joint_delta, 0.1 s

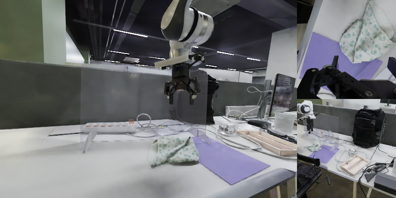R joints -10 0 9 -138 0 130 65, 452 -8 221, -14 -1 -99, 91 40 -13, 88. Camera 50 316 290, 91 -40 -10, -40 -92 5

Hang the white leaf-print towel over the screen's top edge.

R499580496548492525641500
